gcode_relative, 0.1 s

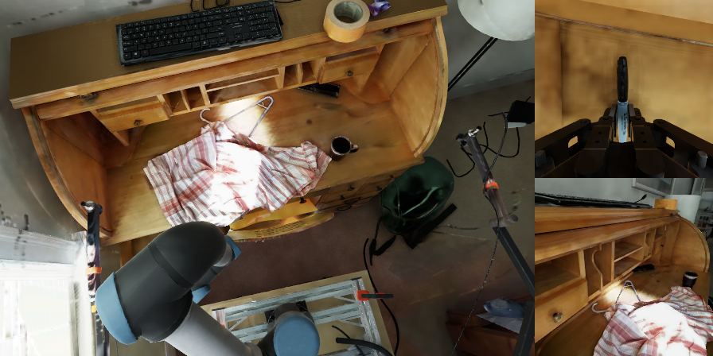R 334 316 51, 15 1 -99, -15 99 -1, 11. Camera 153 36 1260, 32 -9 -94, -26 -96 0

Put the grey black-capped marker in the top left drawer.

G91 G1 X0.2 Y0.1 Z-0.6 A0.0 B0.0 C0.0 S0.3
